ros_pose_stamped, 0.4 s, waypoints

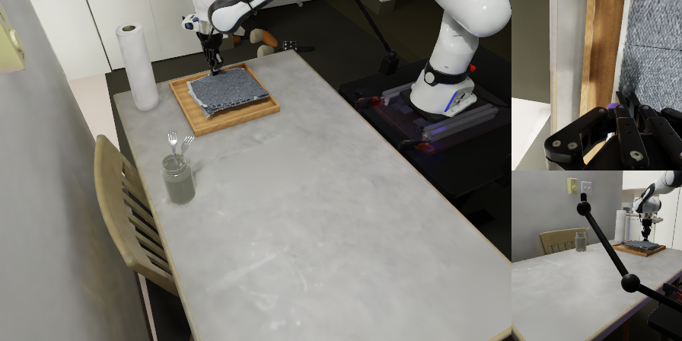R 611 -462 57, -1 -3 -100, -8 100 -3, 9. Camera 964 632 803, -28 -60 -75, -90 43 0
pose: {position: {x: 0.6106, y: -0.4625, z: 0.0574}, orientation: {x: 0.039, y: -0.999, z: 0.017, w: 0.006}}
gripper: {position: 0.0094}

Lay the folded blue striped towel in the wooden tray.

pose: {position: {x: 0.6129, y: -0.4652, z: 0.0556}, orientation: {x: 0.049, y: -0.999, z: -0.001, w: -0.002}}
gripper: {position: 0.0000}
